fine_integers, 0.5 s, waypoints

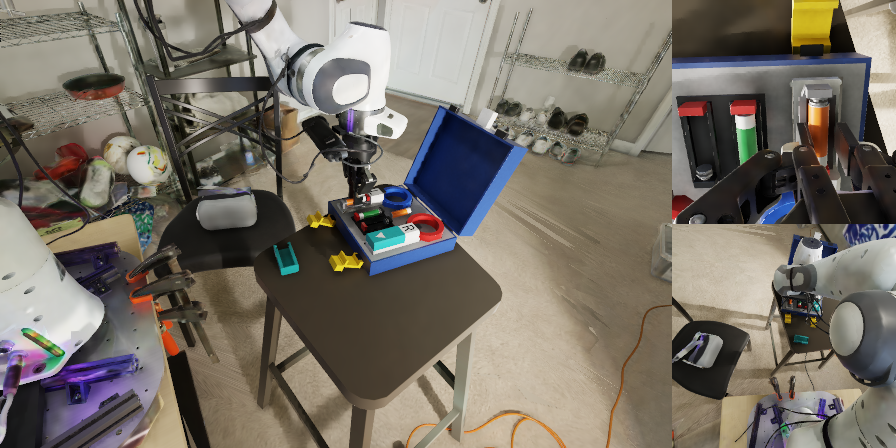R 599 20 0, 0 0 -100, 17 99 0, 23. Camera 223 -494 441, 41 65 -64, 86 -52 3
59946,1972,0,2635,31267,-73,2299

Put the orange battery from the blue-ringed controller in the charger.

59758,1851,108,2650,31262,-86,8
